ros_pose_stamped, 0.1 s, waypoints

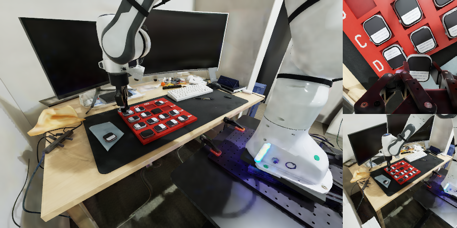R 540 249 72, 1 1 -100, -79 62 0, 41. Camera -3 475 368, 61 -60 -52, -70 -72 1
pose: {position: {x: 0.5395, y: 0.2490, z: 0.0722}, orientation: {x: -0.437, y: 0.900, z: 0.002, w: 0.007}}
gripper: {position: 0.0411}

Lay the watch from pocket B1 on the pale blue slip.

pose: {position: {x: 0.5454, y: 0.2978, z: 0.0583}, orientation: {x: -0.344, y: 0.939, z: 0.002, w: -0.003}}
gripper: {position: 0.0280}
